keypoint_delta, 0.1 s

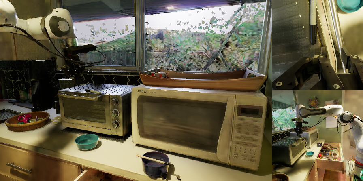R -316 113 916, 11 98 14, -59 18 -79, 32. Camera 438, 0 19 98, 100 1 0

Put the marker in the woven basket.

R550493505484504499491500505
